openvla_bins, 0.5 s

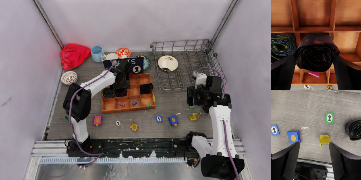R 323 54 866, -9 -8 99, 98 -17 7, 58. L -96 -15 1031, -3 10 99, 99 -9 4, 69. Camera 978, -2 -50 -87

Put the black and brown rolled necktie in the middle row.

128 128 128 128 128 128 175 128 133 136 128 128 128 194
